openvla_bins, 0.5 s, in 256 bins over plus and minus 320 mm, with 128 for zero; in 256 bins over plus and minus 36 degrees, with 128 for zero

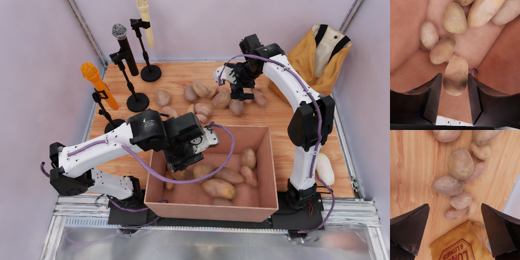R 173 -167 952, -40 27 87, -16 -96 23, 91. L -44 99 757, 35 34 88, 33 83 -45, 42. Camera 947, -5 -48 -88

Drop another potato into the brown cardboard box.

125 129 136 125 128 124 253 129 136 137 125 120 132 0
